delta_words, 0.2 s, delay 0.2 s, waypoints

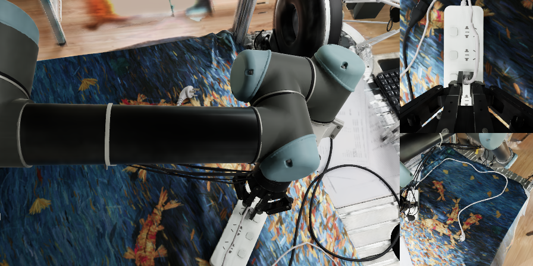R 170 756 196, -18 92 -35, -89 0 46, 13. Camera 809, 7 89 45, 100 -8 0

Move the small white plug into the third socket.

R left 2 down 2 near 2 tipaway 1 tipleft 2 open 24
